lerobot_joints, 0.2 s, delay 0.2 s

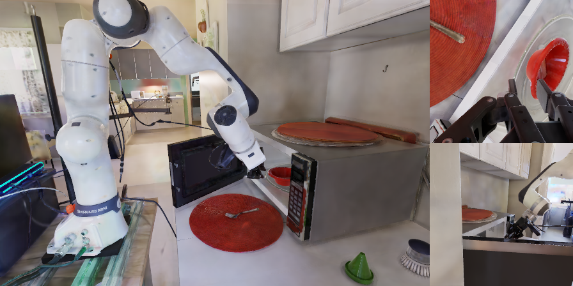R joints 14 9 -6 -136 97 158 -41, 571 90 185, 50 44 -74, 45 60 66, 29. Camera 276 -637 526, 15 95 -27, 99 -16 -2
{"j1.pos": 13.5, "j2.pos": 9.1, "j3.pos": -6.2, "j4.pos": -136.5, "j5.pos": 96.9, "j6.pos": 158.4, "j7.pos": -41.0, "grip.pos": 33}

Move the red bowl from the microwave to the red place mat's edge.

{"j1.pos": 13.0, "j2.pos": 17.2, "j3.pos": -6.5, "j4.pos": -129.8, "j5.pos": 116.1, "j6.pos": 152.9, "j7.pos": -52.2, "grip.pos": 33}
